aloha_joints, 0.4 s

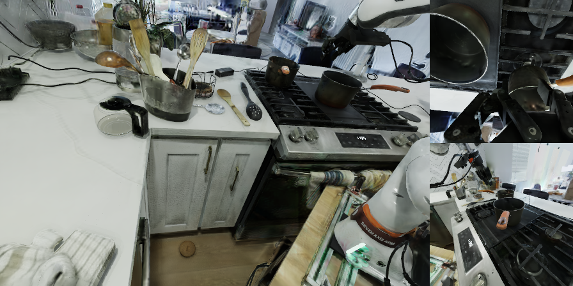R joints 4 -18 -45 -121 -18 134 3, 427 -424 248, 31 -31 -90, 60 80 -7, 46. Camera 214 620 451, 43 -65 -63, -74 -65 16
[0.071, -0.313, -0.783, -2.113, -0.320, 2.334, 0.051, 0.54]

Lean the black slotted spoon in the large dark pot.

[0.114, -0.220, -0.702, -1.962, -0.248, 2.089, 0.162, 0.54]
